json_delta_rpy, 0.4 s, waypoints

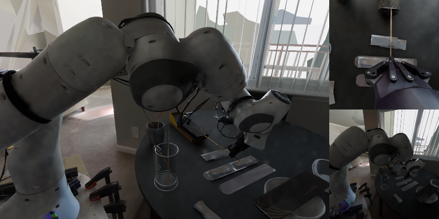R 684 -100 56, 4 41 -91, 99 -11 0, 4. Camera 52 -504 562, 51 76 -39, 83 -56 1

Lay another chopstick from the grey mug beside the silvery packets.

{"arm": {"position": {"x": 0.0, "y": 4.7, "z": -0.8}, "rotation": {"roll": 0.1, "pitch": 0.0, "yaw": 0.0}, "grip": 0.00}}
